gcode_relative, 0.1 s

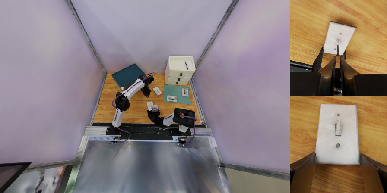R 214 -38 28, 91 25 -33, 27 -96 2, 70. L 319 14 144, 11 -3 -99, 50 -86 8, 5. Camera -158 25 954, 50 1 -86, 2 -100 0

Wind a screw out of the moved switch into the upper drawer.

T1 G91 G1 X0.0 Y0.0 Z0.0 A0.0 B0.0 C0.0 S56.0
T2 G91 G1 X5.1 Y8.6 Z8.6 A0.0 B-1.1 C-4.0 S0.0
